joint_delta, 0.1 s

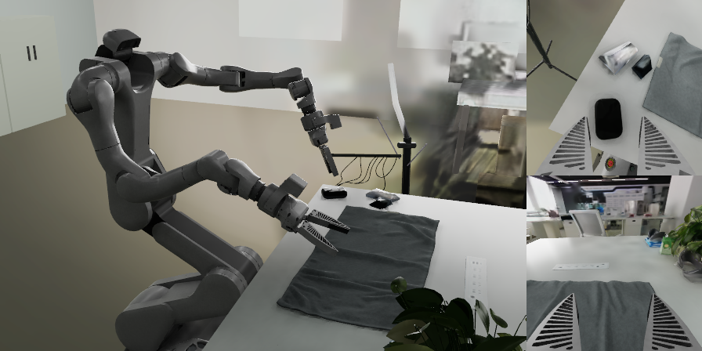R joints -68 0 1 -102 1 -54 0, 515 -233 149, 90 0 -43, -1 -100 -3, 119. L joints 46 71 34 -85 -137 53 56, 335 422 102, 41 -5 -91, 39 -89 23, 88. Base. Camera 791 -1532 811, -33 88 -34, 94 35 0

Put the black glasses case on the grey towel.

L501499501503510499491501 B500500500
